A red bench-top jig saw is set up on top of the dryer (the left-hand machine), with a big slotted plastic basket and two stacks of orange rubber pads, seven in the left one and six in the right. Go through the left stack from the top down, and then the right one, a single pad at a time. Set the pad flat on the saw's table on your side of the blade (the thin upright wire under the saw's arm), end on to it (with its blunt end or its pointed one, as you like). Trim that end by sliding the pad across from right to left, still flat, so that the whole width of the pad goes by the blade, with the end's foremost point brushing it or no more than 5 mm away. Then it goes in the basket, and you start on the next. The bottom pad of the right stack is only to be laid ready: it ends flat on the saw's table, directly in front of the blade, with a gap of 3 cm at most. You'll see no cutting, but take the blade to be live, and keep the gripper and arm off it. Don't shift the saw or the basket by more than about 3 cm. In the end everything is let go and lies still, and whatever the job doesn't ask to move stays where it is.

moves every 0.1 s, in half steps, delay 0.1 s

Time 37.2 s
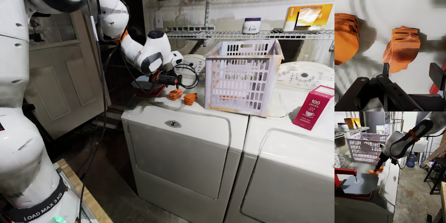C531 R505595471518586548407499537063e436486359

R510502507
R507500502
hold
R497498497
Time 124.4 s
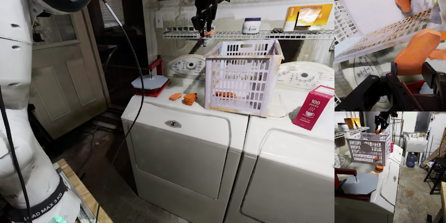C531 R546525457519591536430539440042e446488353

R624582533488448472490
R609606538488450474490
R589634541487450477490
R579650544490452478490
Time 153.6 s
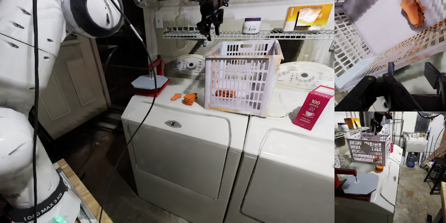C531 R553531465531592525418539458050e451498364

R371588516524566535500
R373610514528564532500
R374624509528564532500
R379638506531562527500
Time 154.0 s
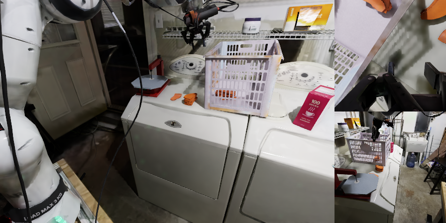C531 R537543470525593527404528493050e442490361

R382646503530562525500
R390650502531558520500
R397652503532556518500
R411646503531550514500
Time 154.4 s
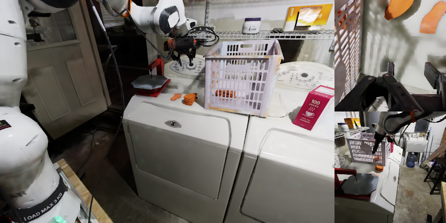C531 R522566471524591534405515528050e435485358

R422640504528546511500
R437628506523538508500
R449618510521532507500e502524537
R468602518516522504500e510532543
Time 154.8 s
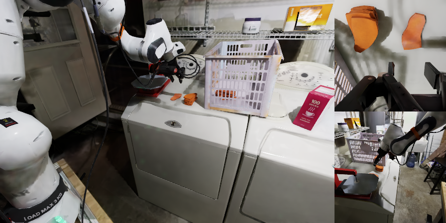C531 R510588470528587539414504551050e432485359

R484592523511514501500
R495570526506506500500
R501552531
R503530532
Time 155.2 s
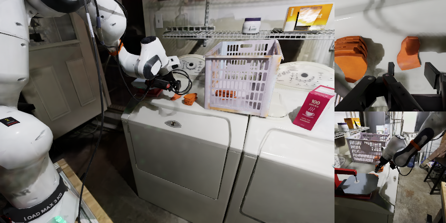C531 R507601468530586541420500559050e432487363

R501516533
R501508533
R501504533
R501504531
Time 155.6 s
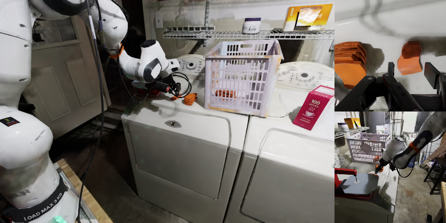C531 R507603468531586541420500560050e433489365

R502504530
R504506530
R509506523
R508506514
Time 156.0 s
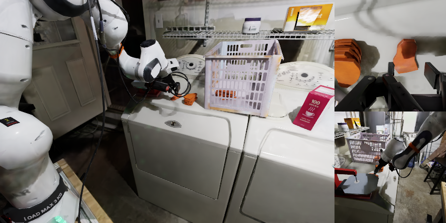C531 R506603471530585542419499559050e433489366

R508504506
hold
hold
R497496497
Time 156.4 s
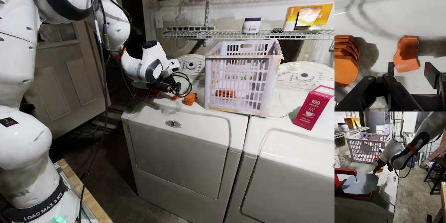C531 R508604473530585543419500559050e435491367

R495498495
R495498495
R495498495
R496498495
R496498495
R496498495
R496498495
R496512495
R496528495
R496542495
R499554496
R504544501
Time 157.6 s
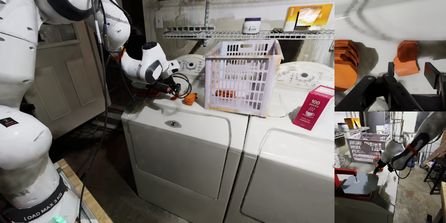C531 R507607472530586542419500558050e435491367

R507530504
R508516506
R509508508
R509504510
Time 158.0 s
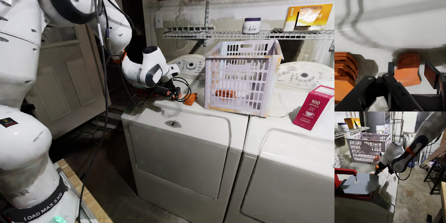C531 R506611471529587541419500558050e436493369

R509504508
R508506506
R505506505
R504506505
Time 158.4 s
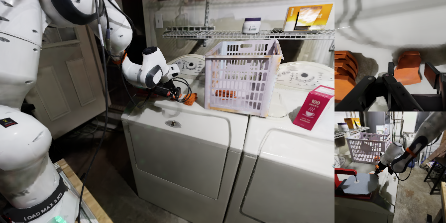C531 R507611472530586542419500559050e436493369

R501502504
R501498504
R501496504
R501498504
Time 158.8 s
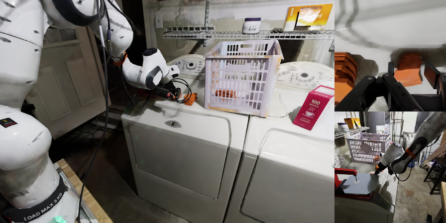C531 R507612472530585542419500559050e436494370

R501500502
hold
hold
hold
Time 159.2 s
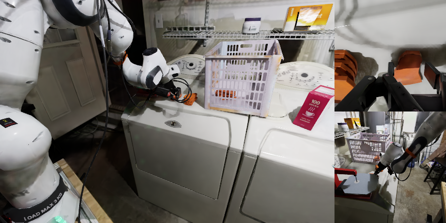C531 R507611472530585543419500559050e436494370

hold
R499500498498500501494
R499500498498500501494
hold
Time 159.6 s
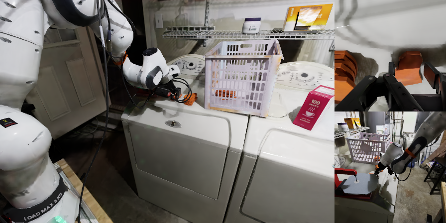C531 R507612472530585543419500558046e436494370

hold
hold
hold
hold
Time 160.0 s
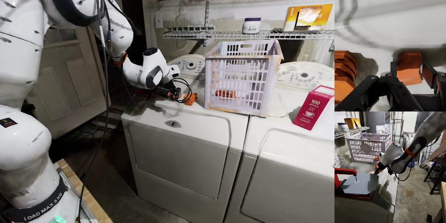C531 R507612472530585542419500558044e436494370

hold
hold
hold
R500498500499500498460
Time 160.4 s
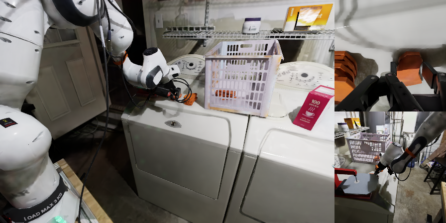C531 R507612472530586542419500558044e436494370

R500498500500500500460
R500498500500500500460
R499498498502500499464
R499498498502502499465
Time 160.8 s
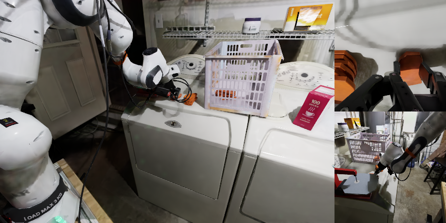C531 R507612472530586542419500558035e436494370

R499498498502502499465
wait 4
R498486501
R498474499
R498436499
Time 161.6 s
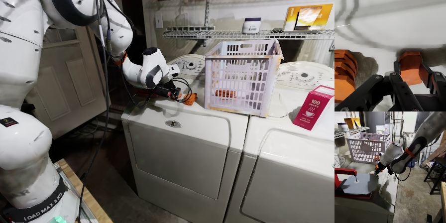C531 R507611472531585542419500558034e436494370

R497400497
R491358496
R484332494
R440358515495498504490
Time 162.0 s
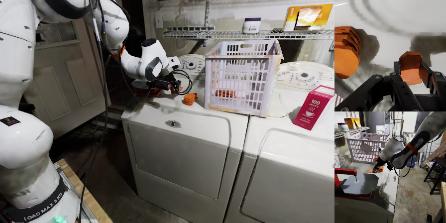C531 R508598474532584544419500559034e432489366

R398396537495496504490
R363450558494494502490
R348490571494494502490
R366526563494496500490
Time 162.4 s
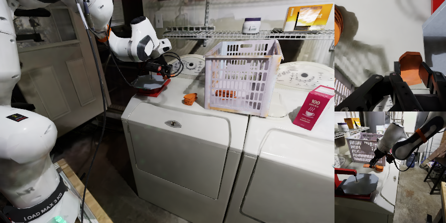C531 R493581481529584545418498557034e425483360

R391546554494498500490
R441554534
R478556519495502497490
R507538510496502495490
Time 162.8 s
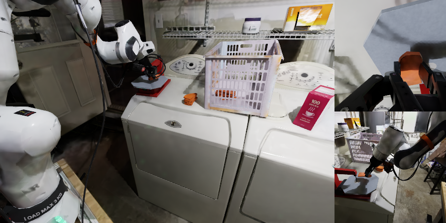C531 R474586489526586544416498555034e419484363

R517520510498500494490
R517508510
R514502513
R512500511
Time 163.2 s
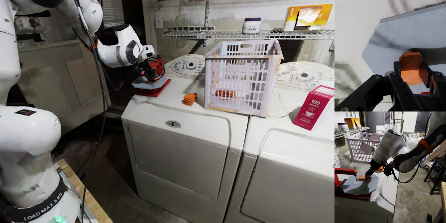C531 R474590488527586543417498555034e419485365

R512502511
R511502509
R509504508
R507504504
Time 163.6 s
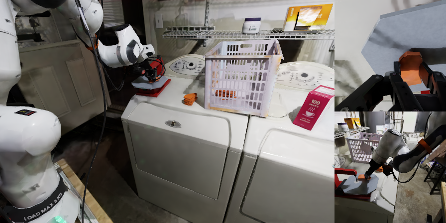C531 R475589489528586543416500555034e419485366

R503502503
hold
hold
R496498499
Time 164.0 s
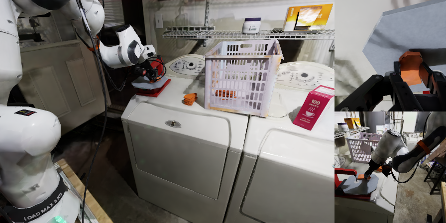C531 R476590490529586543416501555034e420486367

R496498499
R495498497
R497498497
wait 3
R495502489
R491504482
R491504482
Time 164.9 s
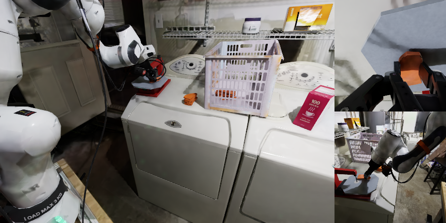C531 R476590490529585543416500555034e420486367

R491504482
R491502484
R490500486
R490498488
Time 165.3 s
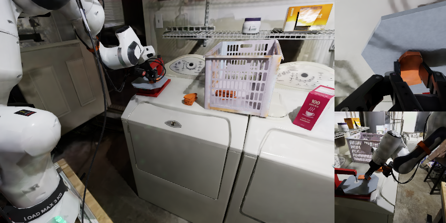C531 R475591489529585543416500555034e420486366

R491498492
R492498494
R495500495
R495502497
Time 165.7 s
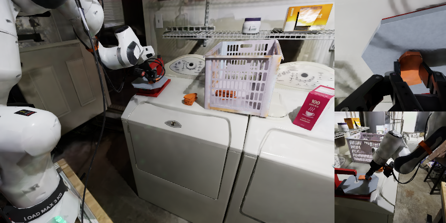C531 R475591489528586543416500555034e419485366

R495502497
R495500497
hold
R499500498
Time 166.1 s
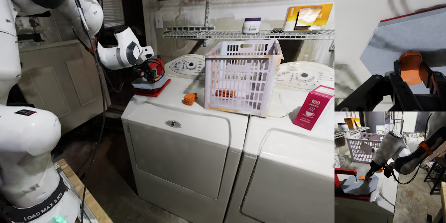C531 R474591488528586543416500555034e419485366

hold
R499500498
hold
R498502501
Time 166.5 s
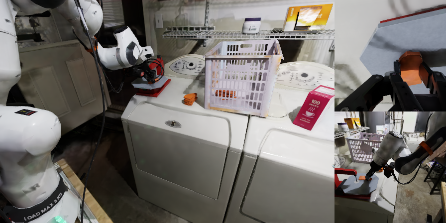C531 R474591488528586543416500555034e419485366

R498502501
R490504503500498500490
R485504504
R479504506500496500490
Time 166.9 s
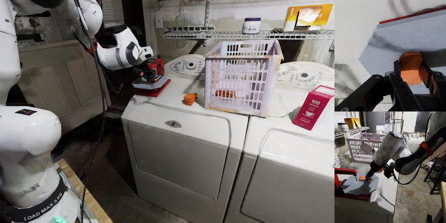C531 R473591488528586543416500555034e419485366

R476504509
R476502509500496500490
R474502510
R476502509500496500490
